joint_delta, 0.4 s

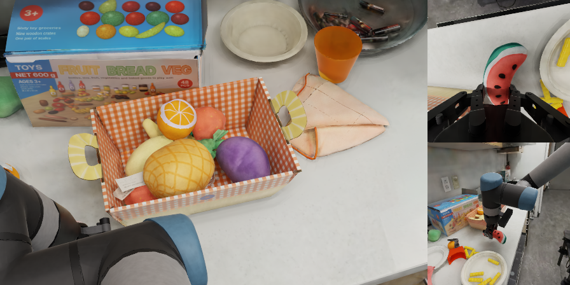R joints -180 -80 121 -139 -104 185, 506 78 60, 15 -23 -96, 12 97 -22, 40. Camera 154 1 775, 55 -16 -82, -29 -96 0

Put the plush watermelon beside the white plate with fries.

R499520511472502499520
